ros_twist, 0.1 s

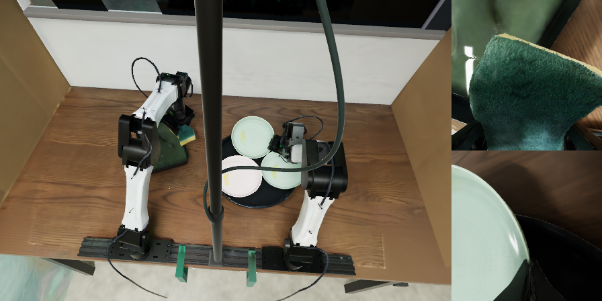R 461 -208 41, 67 26 -69, -6 -92 -40, 3. L 443 174 120, 5 1 -100, 80 -60 3, 55. Camera -189 -23 923, 56 1 -83, 6 -100 2

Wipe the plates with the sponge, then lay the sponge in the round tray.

right_twist: {linear: {x: 0.000, y: 0.000, z: 0.000}, angular: {x: 0.00, y: 0.04, z: 0.00}}
right_gripper: {position: 0.000}
left_twist: {linear: {x: 0.006, y: -0.269, z: 0.002}, angular: {x: 0.13, y: -0.40, z: -0.80}}
left_gripper: {position: 0.015}
